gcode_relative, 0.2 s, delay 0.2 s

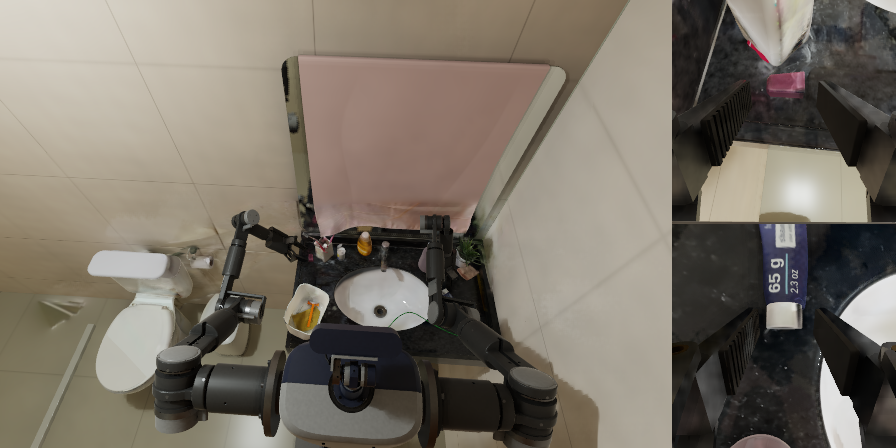R 500 -373 26, -31 -16 -94, -57 82 5, 42. L 623 205 35, 6 -67 -74, -100 -9 0, 49. Camera -152 24 1383, 57 3 -82, 6 -100 0

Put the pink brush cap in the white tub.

T1 G91 G1 X-7.8 Y10.5 Z41.9 A0.0 B0.2 C0.0 S42.6
T2 G91 G1 X0.6 Y-3.1 Z-5.2 A0.0 B0.0 C0.0 S47.6
